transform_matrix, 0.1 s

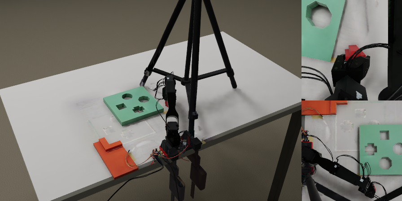R 191 -104 40, 17 -7 -98, 29 -95 12, 43. Camera -804 525 872, 71 -39 -59, -48 -88 0
matrix: 0.941 0.292 0.169 0.191 0.307 -0.949 -0.073 -0.104 0.139 0.121 -0.983 0.040; gripper: 0.043

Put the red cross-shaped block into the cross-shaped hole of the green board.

gripper: 0.000
